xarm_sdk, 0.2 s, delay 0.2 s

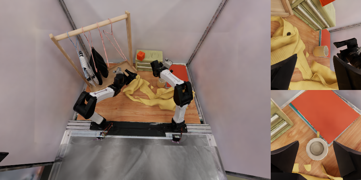R 455 -239 178, 61 -63 -48, -72 -69 0, 87. L 391 57 202, 88 -40 -26, -1 -56 83, 87. Camera -195 11 954, 51 2 -86, 3 -100 -1
right.set_servo_cartesian([455.0, -238.8, 177.5, -179.8, -61.1, -46.2])
right.set_gripper_position(842)
left.set_servo_cartesian([390.7, 57.1, 201.5, 107.6, -29.9, 56.5])
left.set_gripper_position(842)

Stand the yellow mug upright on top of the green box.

right.set_servo_cartesian([450.3, -240.7, 158.2, -183.1, -65.8, -51.7])
right.set_gripper_position(847)
left.set_servo_cartesian([331.1, 102.2, 196.8, 123.6, -40.7, 38.7])
left.set_gripper_position(850)
